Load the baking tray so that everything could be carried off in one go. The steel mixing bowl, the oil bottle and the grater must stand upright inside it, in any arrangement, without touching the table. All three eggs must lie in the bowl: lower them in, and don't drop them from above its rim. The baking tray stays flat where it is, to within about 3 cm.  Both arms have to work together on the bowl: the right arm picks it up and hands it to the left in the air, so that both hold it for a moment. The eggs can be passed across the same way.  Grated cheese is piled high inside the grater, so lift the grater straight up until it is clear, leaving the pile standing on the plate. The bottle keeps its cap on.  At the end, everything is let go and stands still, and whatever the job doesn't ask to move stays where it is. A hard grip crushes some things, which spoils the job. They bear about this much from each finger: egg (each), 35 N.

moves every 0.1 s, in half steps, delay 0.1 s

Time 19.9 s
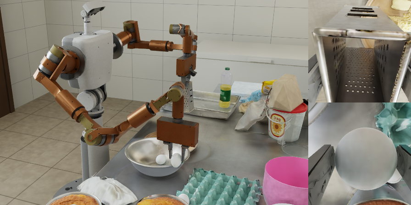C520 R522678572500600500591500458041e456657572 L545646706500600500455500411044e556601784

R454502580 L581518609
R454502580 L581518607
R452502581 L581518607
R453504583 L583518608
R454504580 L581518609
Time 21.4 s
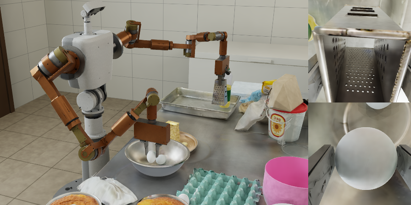C520 R499699611500600500591500458041e440682592 L601667778501600500457500410044e558613848

R498532501 L499574503
R500522500 L498552501
R500518500 L500532500
R500510500500500500514 L498518501500500500523
R500504500500500500514 L500506500500500500523
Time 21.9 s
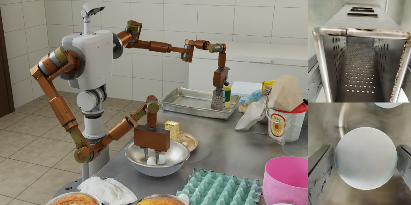C520 R499706611500600500591500458045e435684592 L600682779500600501456500410051e557620850

R500502500500500500505 L500502500500500500508
hold
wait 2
R500478500 L500496500
R500456500 L500492500
R502418499 L500488500
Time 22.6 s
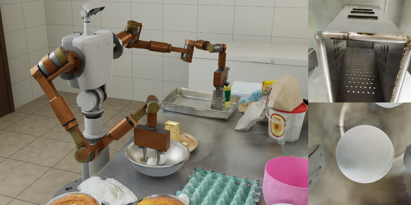C520 R499703611500600500591500458055e438682592 L600682779500600500456500410067e557620850

R502390499 L500484500
R521402463 L502480499
R533422427 L502476499
R544460395 L500474500
R550490383 L500474500
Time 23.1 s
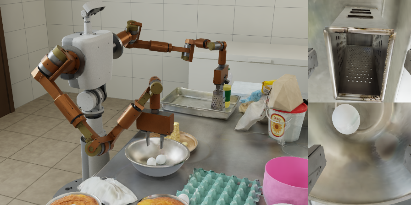C520 R505682599500600500591500459055e449671584 L600678778500600501456500410067e557618849

R549502376e490454419 L500470500
R549502376e495450425 L499466498
R549502376 L500466500
R550502378 L500468500
R550500378 L500472500
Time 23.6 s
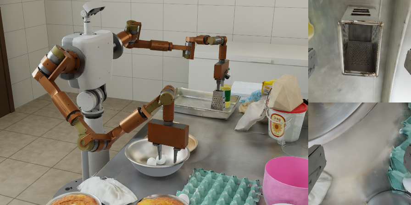C520 R517683570500600501591500459055e450660568 L600670778500600501456500410067e558615849

R550500378 L501474497
R549502381 L502478499
R547502386 L500482500
R530520430 L500486500
R513540472 L499488498
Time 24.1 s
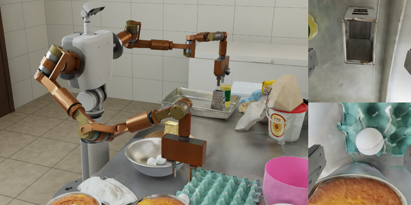C520 R529685540500600500591500458055e454647560 L600665778500600501455500411067e559612848

R501528491 L499494498
R499510498
hold
hold
R501522502
R499544503
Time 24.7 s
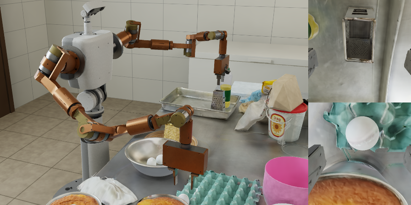C520 R530690538500600500590500457055e454647559 L600663778500600500455500411067e559612848

R499562503
R498570501
R499554503
R499536503
R500516500
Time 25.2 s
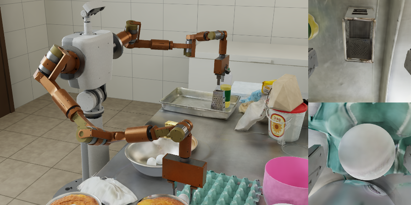C520 R530704538500600500590500457055e451652561 L600663778500600500455500411067e559612848

hold
R500500500500500500495
R500498500500500500495
R500498500500500500494
R500500500500500500494
